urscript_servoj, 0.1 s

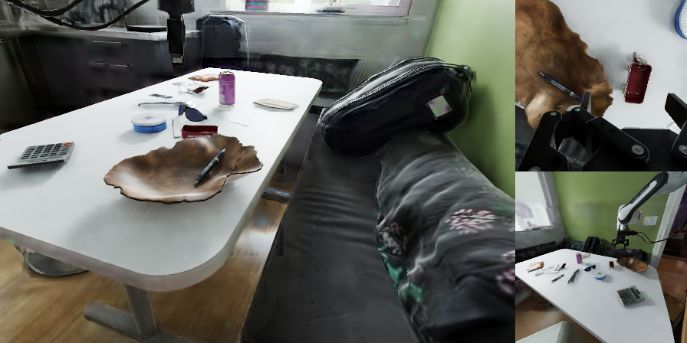R joints 7 22 -6 -106 8 129 34, 634 29 202, -1 6 -100, 62 78 4, 88. Camera 263 -506 317, 67 54 -50, 64 -76 4
servoj([0.1233, 0.3851, -0.1064, -1.8560, 0.1423, 2.2526, 0.5893])
rq_move(0)

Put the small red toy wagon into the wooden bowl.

servoj([0.1616, 0.5505, -0.1180, -1.6847, 0.1136, 2.2606, 0.7215])
